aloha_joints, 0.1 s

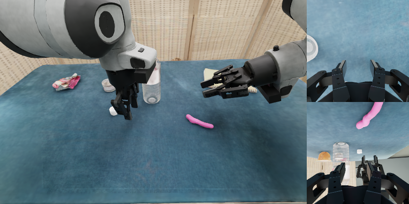R joints -15 14 -1 -143 71 112 -17, 427 -172 125, 11 88 -46, -99 15 6, 43. L joints -30 9 5 -148 -9 157 41, 397 63 72, -3 -4 -100, -97 23 2, 47. Camera 93 -17 375, 74 2 -67, 0 -100 -3
[-0.528, 0.161, 0.090, -2.591, -0.157, 2.736, 0.724, 0.55, -0.256, 0.251, -0.016, -2.493, 1.240, 1.949, -0.300, 0.50]

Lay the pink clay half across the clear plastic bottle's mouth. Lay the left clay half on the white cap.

[-0.543, 0.165, 0.048, -2.584, -0.200, 2.732, 0.754, 0.55, -0.254, 0.184, -0.025, -2.557, 1.240, 1.996, -0.292, 0.51]
